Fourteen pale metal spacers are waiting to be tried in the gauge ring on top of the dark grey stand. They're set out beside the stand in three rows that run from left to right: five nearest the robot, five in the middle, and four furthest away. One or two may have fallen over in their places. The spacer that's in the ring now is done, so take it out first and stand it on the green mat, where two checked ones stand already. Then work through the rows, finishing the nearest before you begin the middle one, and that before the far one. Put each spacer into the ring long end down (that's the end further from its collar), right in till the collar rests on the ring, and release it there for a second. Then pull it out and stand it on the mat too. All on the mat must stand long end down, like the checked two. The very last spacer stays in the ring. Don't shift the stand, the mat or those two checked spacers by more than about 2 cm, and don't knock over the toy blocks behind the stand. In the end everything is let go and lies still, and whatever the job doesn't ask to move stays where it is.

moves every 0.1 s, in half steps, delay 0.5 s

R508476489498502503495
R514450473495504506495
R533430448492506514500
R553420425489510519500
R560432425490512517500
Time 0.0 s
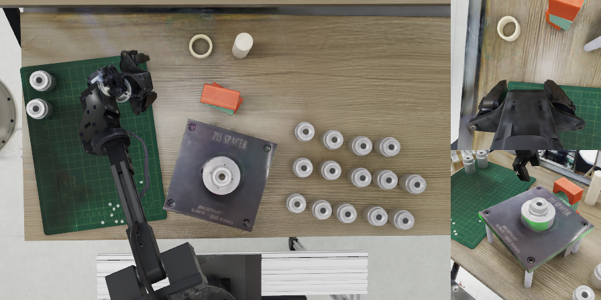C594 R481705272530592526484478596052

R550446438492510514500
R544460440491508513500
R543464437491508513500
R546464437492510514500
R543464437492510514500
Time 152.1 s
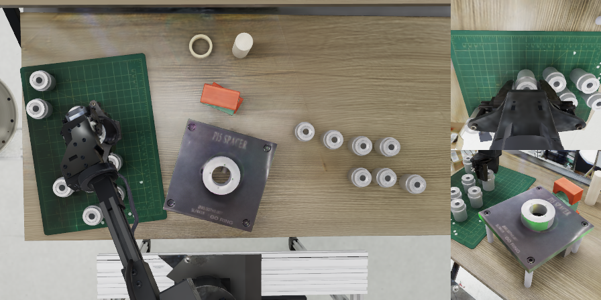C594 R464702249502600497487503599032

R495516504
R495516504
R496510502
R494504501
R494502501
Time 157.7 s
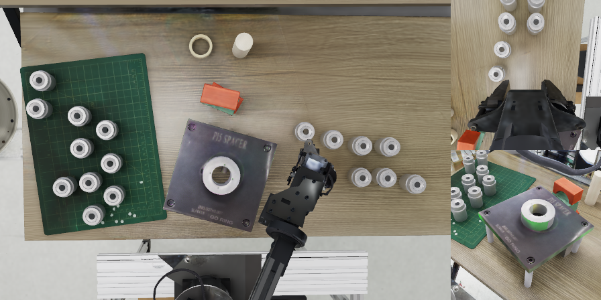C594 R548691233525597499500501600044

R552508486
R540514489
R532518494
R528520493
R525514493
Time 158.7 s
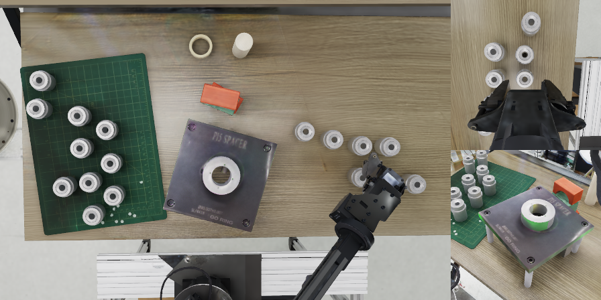C594 R573697228525597498501502600044

R504512498
R505506496
R505502496
R505500496
R504500495
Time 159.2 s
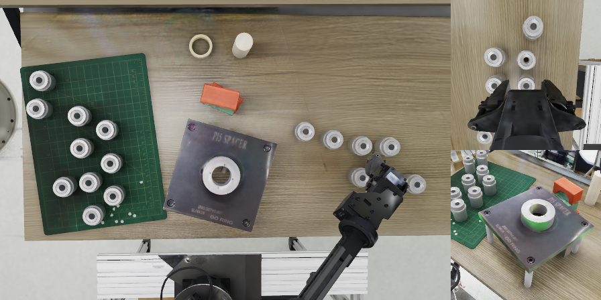C594 R575699229526596500501500600044

R505500496
hold
hold
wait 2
R492512501
R486526502500496500500
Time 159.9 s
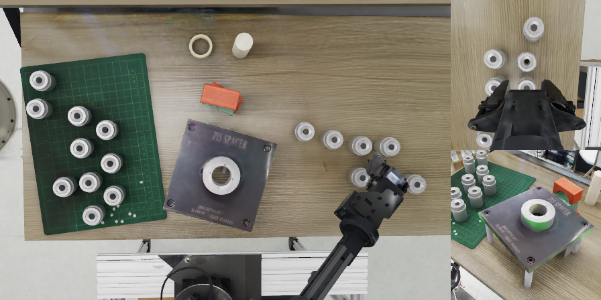C594 R576700229527596500501500600044

R479536502
R478538503498496503500
R484526501
R490516503
R493508502497500500460
R494504501497500500460
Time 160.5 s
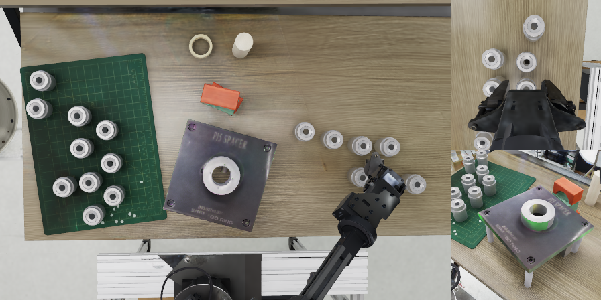C594 R575703228527596501501499600044

R493502502499500502471
R493502502500500500472
R493502502500500500472
R493502502499500502472
R504480508502500497490
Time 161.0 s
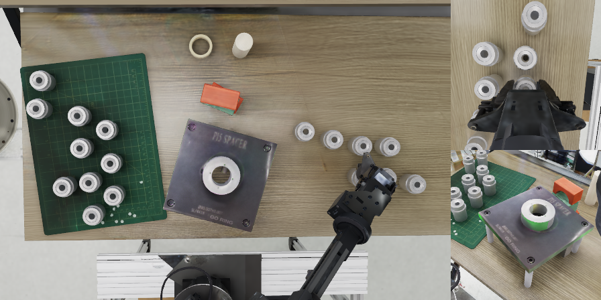C594 R574707228526597501500499600030

R514458515508502493490
R505436514508500493490
R490420507
R472418512506500495490
R452432512508500493490
R435448512505498496490
R430452511505496496490
R428458507
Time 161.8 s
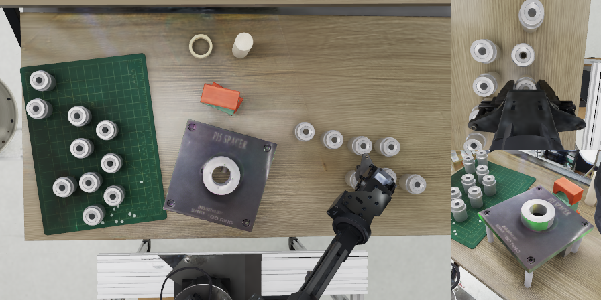C594 R573705227525597498500502600030

R431456506505498496490
R431456506
R431456506502496497490
R431456506502494497490
R429458505504494498490
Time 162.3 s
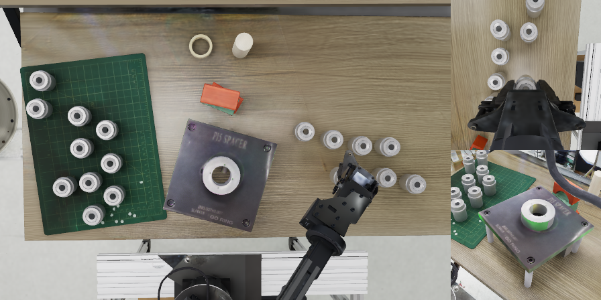C594 R560693230526597501502498600030

R429460505505496496490
R428460504504496498490
R428460504504494498490
R428460504504496498490
R431460506504496498490
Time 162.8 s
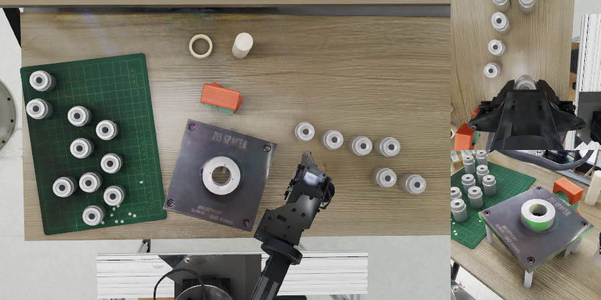C594 R543686230525597500502500600030

R438462507506494499490
R455466507507494498490
R462472504507496498490
R466476505506498499490
R469480502
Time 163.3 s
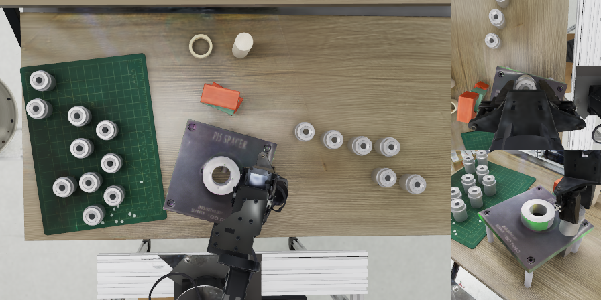C594 R526680230525597499502501600030

R473480503
R483482503
R490488503506498499490
R493496502
R494500501
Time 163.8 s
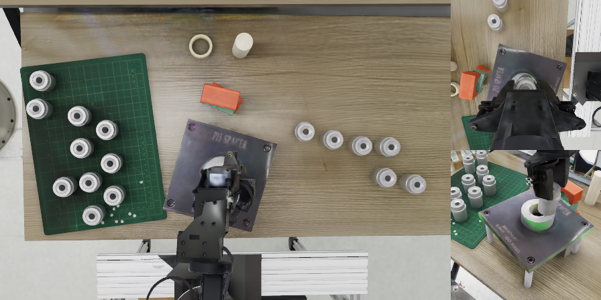C594 R516677231525597499501501600030

R494504501
R496506502
hold
R499496502
R502496501
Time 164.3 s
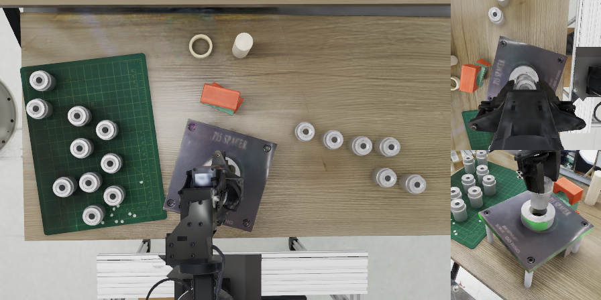C594 R512676231525597500500500600030

R500494503
R500494503
R502494504
R500494503
R499496502
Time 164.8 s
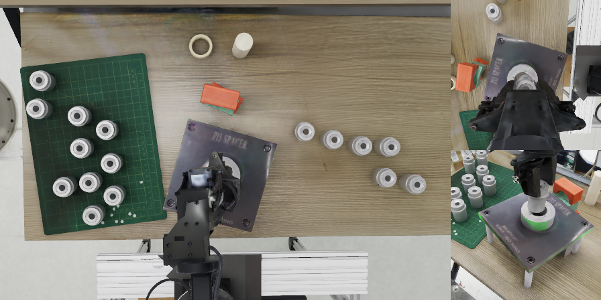C594 R512678230525597499500501600030

R502496501
R502496501
hold
R503504500500502500490
R504508498497502500490
R504514498494502501490
R505516496492502501490
R502520497492502501490
R502522497
R502522497
R502522497
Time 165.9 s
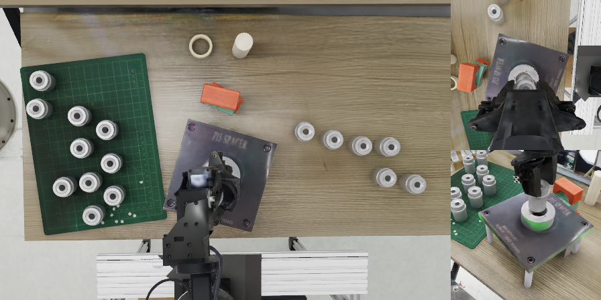C594 R512678231526597500500500600030

R502522497
R501518498
R501520498
R501522496
R501520496
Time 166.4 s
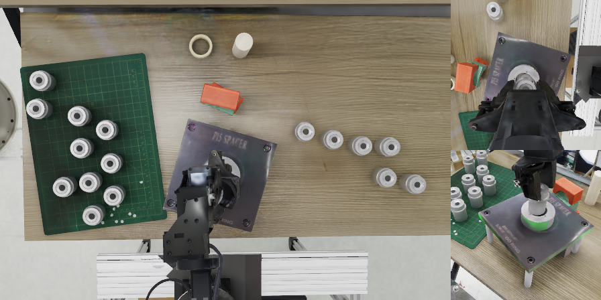C594 R512680231526597500499500600030

R501518496
R501520496
R501518498
R501518496
R501522496
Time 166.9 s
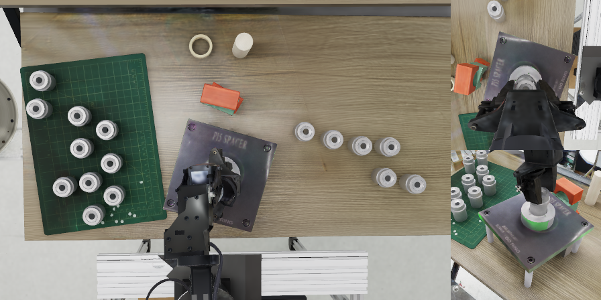C594 R512682232526597501499499600030

R502518497
R502518497
R501520496
R501518496
R502514497
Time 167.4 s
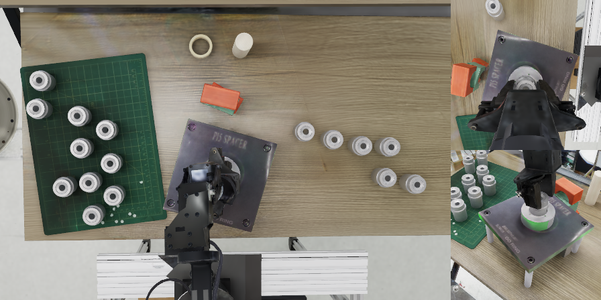C594 R512685232526597501499499600030

R502514497
R501510496
R501508496
R501508496
R501506496
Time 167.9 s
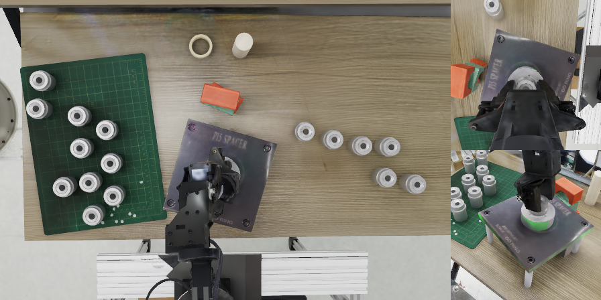C594 R512687232526597501499499600030

R501504498
R501504498
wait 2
R502500501498502499516
R502496501500502500516
R502494501499500502514
R500492503
R498492503501498508500
R494494501503498520500
R496492505505498524500
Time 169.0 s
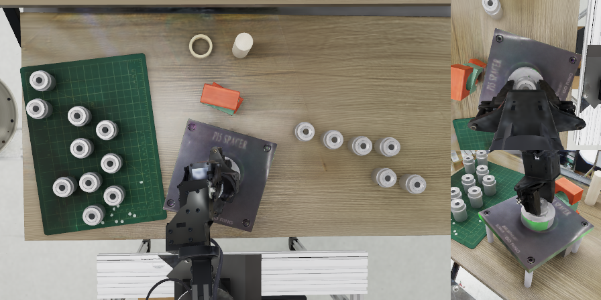C594 R512688232526597500500500600036

R498492506507500525500
R500490507508500523500
R500490507508498523500
R500490507508498513500
R504492505505500504500
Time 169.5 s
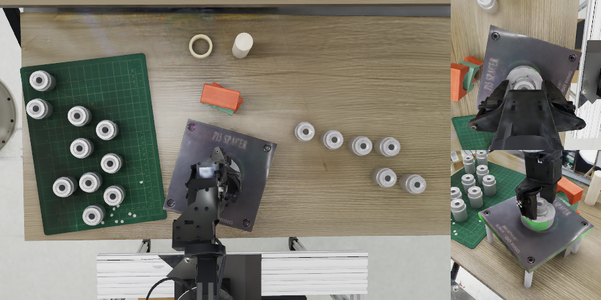C594 R512689231517598498501502600044

R501492506
R498494503
R498494503
R498494503
R498494503
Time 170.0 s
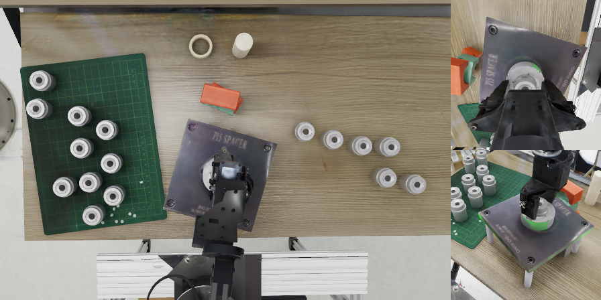C594 R511689232501600499502501600044

R499496502
hold
hold
hold
hold
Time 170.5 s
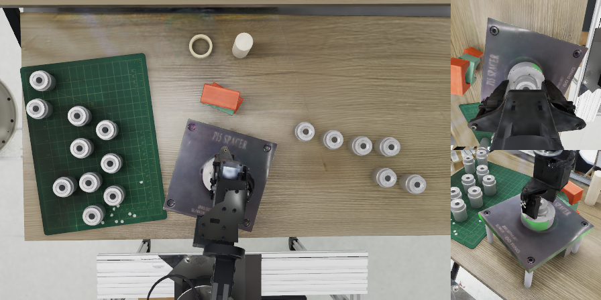C594 R511688232500600500502500600044

R500500500500500500460
R500500500500500500460
R500500500500500500470
R500500503500500500472
R499500502500500500472
R500500500500500500472
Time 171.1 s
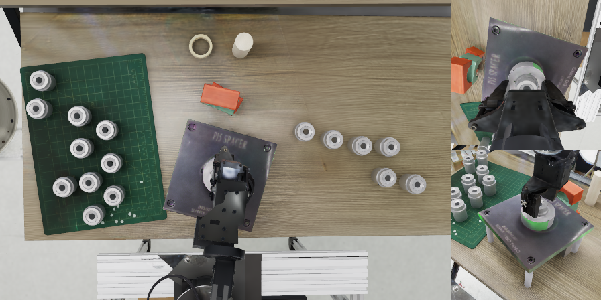C594 R511688232500600501501499600037

R502484501
R503470500503502500490
R502452501
R502436504
R493440510
R481450516
R462480522500498500490
R444504529498494499490
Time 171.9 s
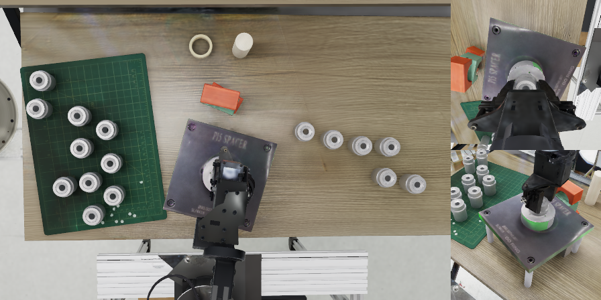C594 R511686232500600501501499600030

R435520532496492499490
R432526535496490499490
R434526536497492498490
R432526535497492498490
R432526535496492499490
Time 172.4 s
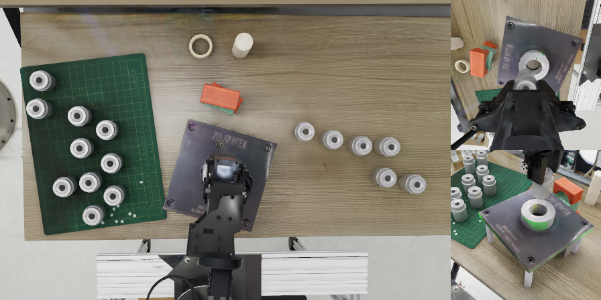C594 R508675236500600504502496600030

R435526534496492499490
R434528536497492498490
R434528533497494498490
R432528532498494499490
R434526533498492499490
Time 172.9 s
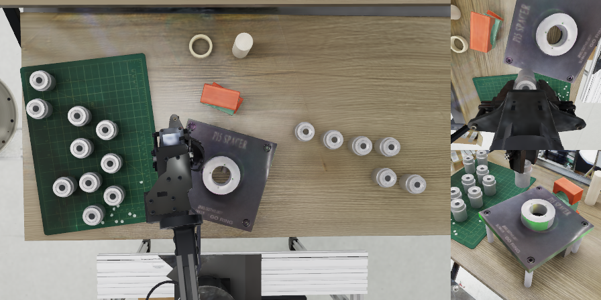C594 R493682244500600501497499600030

R434528533497492498490
R435528534497494498490
R435534532497494498490
R436536530497496498490
R459524515495496496490
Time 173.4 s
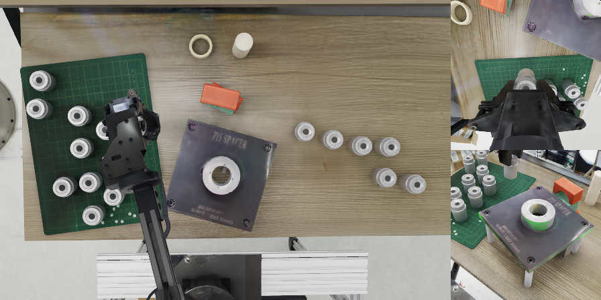C594 R478688253500600500492500600030

R478532503
R489540502
R490542503
R493530500
R495526496
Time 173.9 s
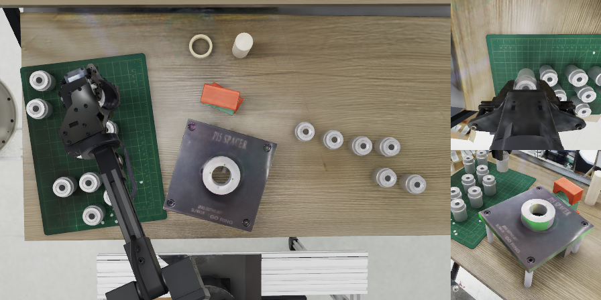C594 R464695262499600500487500599030

R496524495
R499524494
R499520494
R498518496
R498518496
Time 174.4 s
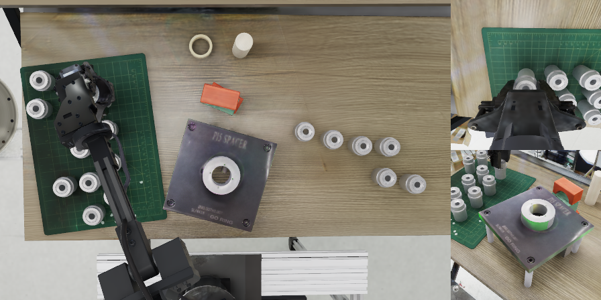C594 R461702263500600498486502599030

R499518494
R499516494
R498510496
R498508496
R498506496
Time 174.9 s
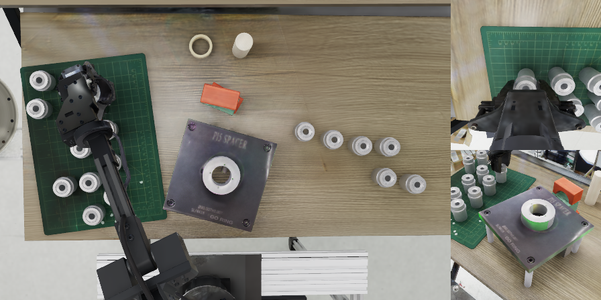C594 R461706264500600500486500599030

R498504496
R498504496
R498504496
R498504496
R498502496
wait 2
R498500499499500502514
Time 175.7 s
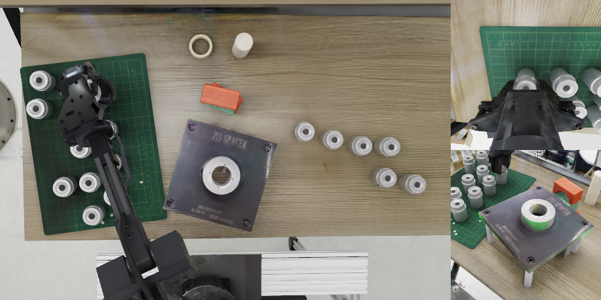C594 R461707264500600500487500599030

R498500499499500502510
R500500500500500500508
R503500500
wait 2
R503468512504502501500
R503438522510500503500
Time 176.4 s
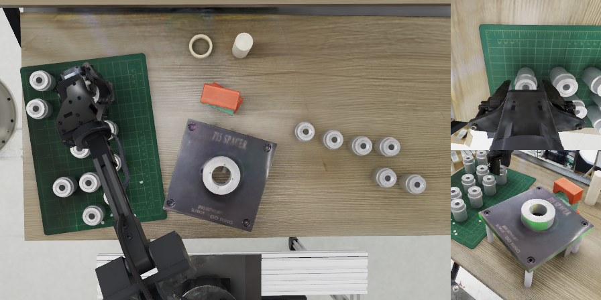C594 R460707264500600501486499599039

R515432513508500503500
R527432507505498504500
R550454499501494506506
R570468499499492509506
R583474499497494510500
R585482495496496509500
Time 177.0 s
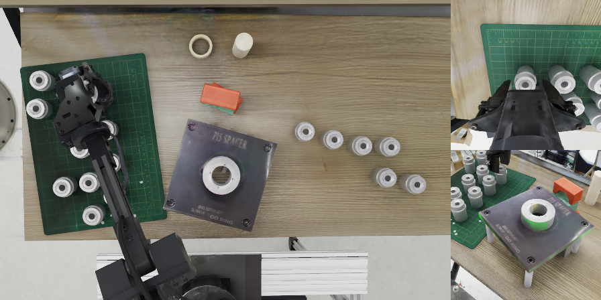C594 R460703264500600501486499599039

R583482491496496509500
R583480491495494511500
R583482489495494511500
R583484489496494509500
R585488485495494511500
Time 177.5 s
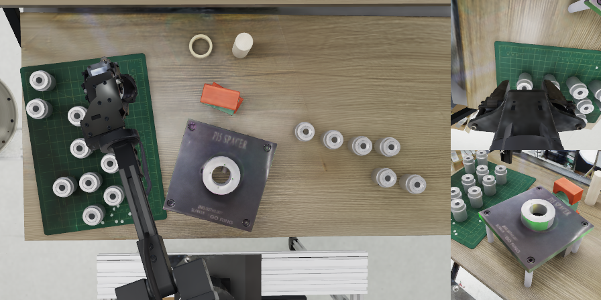C594 R472694265494600503479496598044

R582490486495494511500
R583494484495496511500
R583496484495496511500
R583496481495494511500
R581494480495494511500
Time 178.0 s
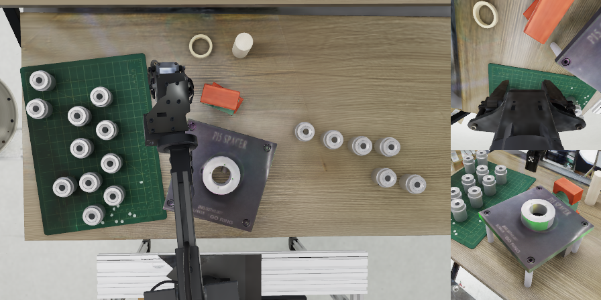C594 R490691263486599498470498595044

R581496480495494511500
R581498480496494512500
R581500480495496511500
R581500480495496511500
R580500479495494511500
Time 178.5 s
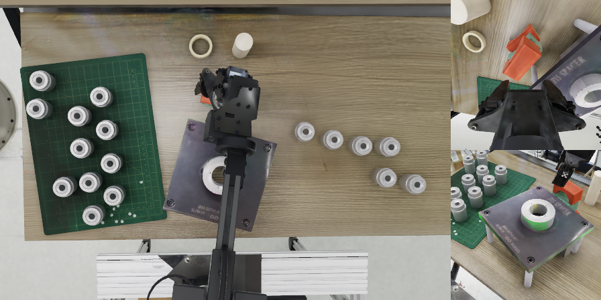C594 R508690259479597491462500593044

R579504476495494511500
R579506476496494509500
R579508476497496508500
R580510472
R580510469
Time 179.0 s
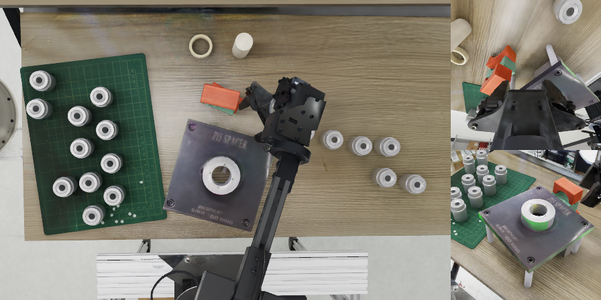C594 R525690253471594485455500589044

R578510468
R577508469
R576508467
R576510464
R574510463
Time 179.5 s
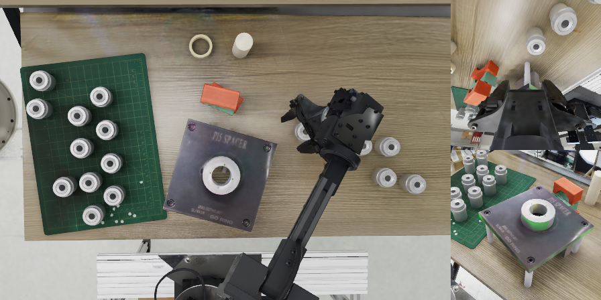C594 R542691248466592482450499587044

R576510461
R574510460
R571510458
R569510456
R562510459
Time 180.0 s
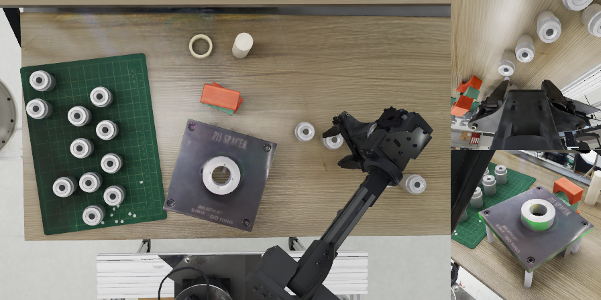C594 R559693242466592482450499587044

R545508469
R533514475
R527520477
R523520479
R520516483
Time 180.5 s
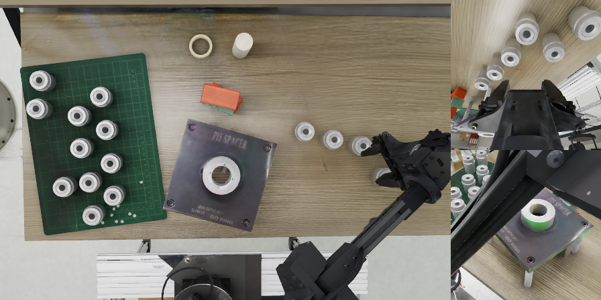C594 R575695234467592482450499587044

R515514489
R508514493
R506516495
R506516495
R506518492
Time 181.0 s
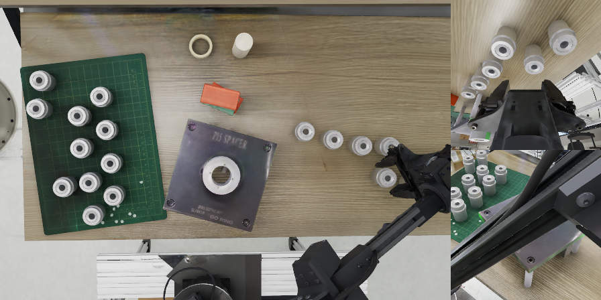C594 R581699230465592481451499587044

R506514492
R505508494
R506504495
R505504494
R505504494
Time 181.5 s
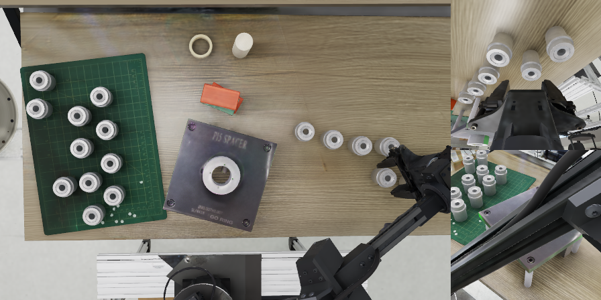C594 R582701230466592481451499587044

R505502494
R504502495
hold
hold
hold
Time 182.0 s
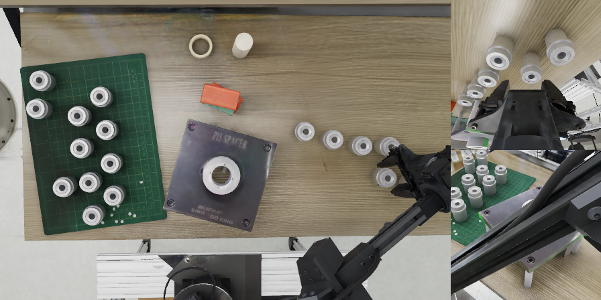C594 R583702230466592482451499587044

hold
R499516494
R497534488499500502500
R497528488
R498516493
R498506499499500502460
R498502499499500502460
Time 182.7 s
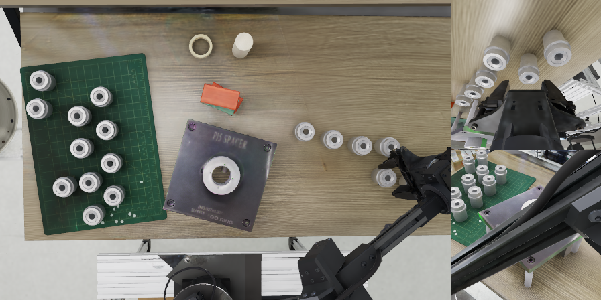C594 R583703229467592482451499587044

R498502499500500500470
R498502499500500500472
R497502500499500502472
R497502500499500502472
R502480507502500497490
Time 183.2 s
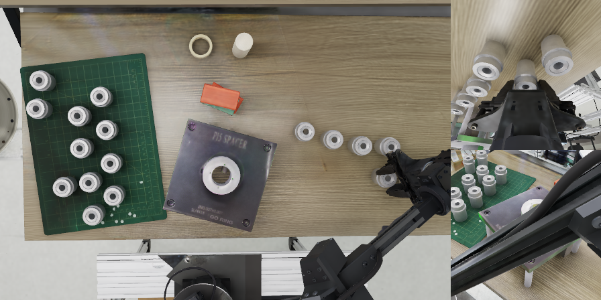C594 R583707228466592481451499587030

R509458514506500492490
R503428520506500492490
R492406521
R483402530
R481410533505504494490
R461436543502508497490
R444454556504512498490
R434460553504512498490
R427460546503510500490
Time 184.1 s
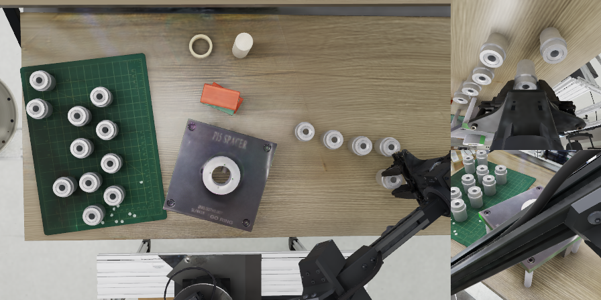C594 R584699228466592481451500587030

R424462536503510500490
R424462533504512498490
R422460525505512496490
R421460519507512498490
R419460513506512499490
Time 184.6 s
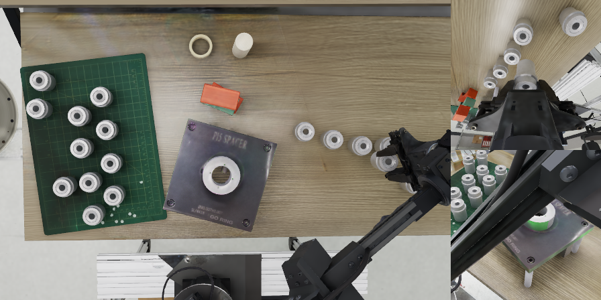C594 R575689237466593485460500592030

R418460507507512498490
R419460503505512496490
R420460498504512498490
R420460494506512499490
R420462491507512498490
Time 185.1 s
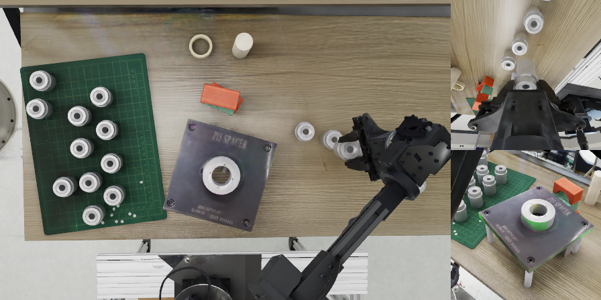C594 R558684242463592489472500596030

R422464488507512498490
R422462485508512499490
R421466482507512500490
R423468481506512499490
R428474480506510499490
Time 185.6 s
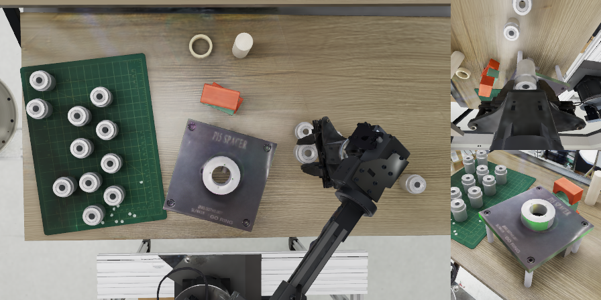C594 R540679241462592493485501599030

R436480483507506500490
R446482485507504500490
R468484494
R474488496
R472494494
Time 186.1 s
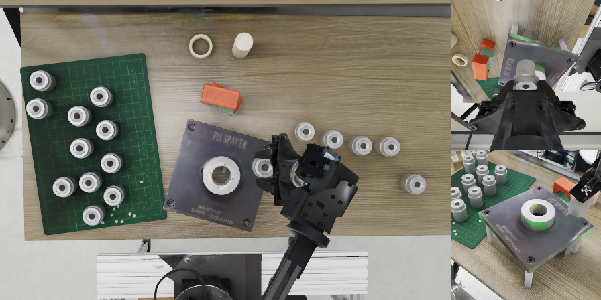C594 R524675236462592499497500600030

R470494493
R475492494
R478492496
R484496498
R487500501
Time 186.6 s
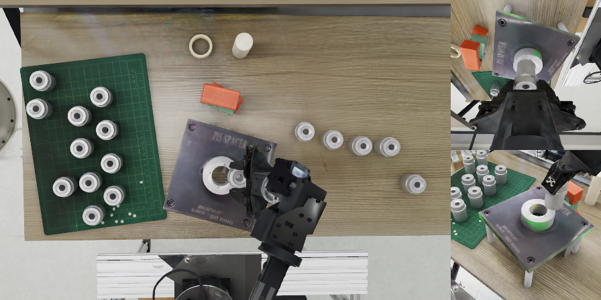C594 R515674233462593501500499600030

R492504501
R489500502
R490494503
R490490503
R493490502
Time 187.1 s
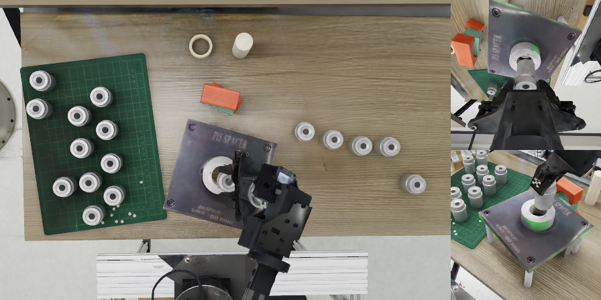C594 R512676231463593501500498600030

R493490502
R492490504
R493492502
R497496500
hold
